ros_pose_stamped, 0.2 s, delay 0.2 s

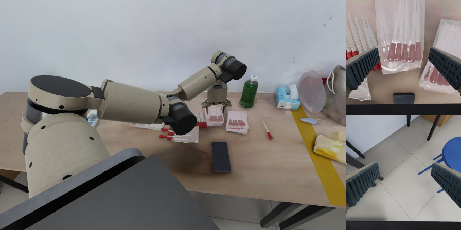R 553 -425 -36, 67 0 -74, -2 -100 -1, 76. L 608 425 52, 4 4 -100, 75 -66 0, 75. Base. Head 52 52. Camera 148 45 684, 34 60 -72, 78 -61 -15
right_pose: {position: {x: 0.5530, y: -0.4253, z: -0.0358}, orientation: {x: -0.932, y: 0.011, z: -0.361, w: 0.002}}
right_gripper: {position: 0.0756}
left_pose: {position: {x: 0.6080, y: 0.4249, z: 0.0521}, orientation: {x: -0.911, y: -0.411, z: -0.028, w: 0.010}}
left_gripper: {position: 0.0746}
base: {forward: 0.0000, left: 0.0000, turn_left: 0.000}
head: {pan: 0.907, tilt: 0.906}

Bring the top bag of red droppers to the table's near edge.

left_pose: {position: {x: 0.6120, y: 0.4317, z: 0.0305}, orientation: {x: -0.910, y: -0.412, z: -0.029, w: 0.010}}
left_gripper: {position: 0.0756}
base: {forward: 0.0000, left: 0.0000, turn_left: 0.001}
head: {pan: 0.905, tilt: 0.906}
